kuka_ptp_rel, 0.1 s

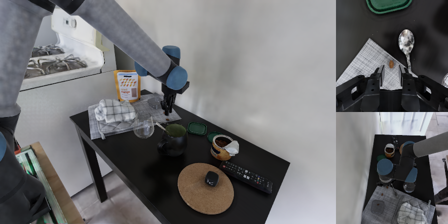R joints -188 -59 101 -132 -90 63, 625 47 62, 0 0 -100, -94 -33 0, 26. Camera 109 -445 515, 61 58 -54, 71 -70 5

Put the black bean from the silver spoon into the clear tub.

PTP_REL {A1 0.04, A2 0.76, A3 0.21, A4 -0.97, A5 0.00, A6 0.05}
GRIP(26.0)
